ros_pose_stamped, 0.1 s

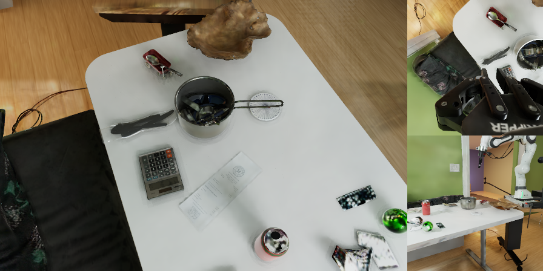R 486 -67 427, 17 -17 -97, 24 96 -13, 24. Camera 1125 140 823, -46 0 -89, -2 100 1
pose: {position: {x: 0.4856, y: -0.0670, z: 0.4272}, orientation: {x: 0.112, y: 0.986, z: -0.076, w: 0.093}}
gripper: {position: 0.0240}

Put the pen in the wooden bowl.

pose: {position: {x: 0.5108, y: -0.0396, z: 0.3986}, orientation: {x: 0.185, y: 0.979, z: -0.032, w: 0.080}}
gripper: {position: 0.0234}
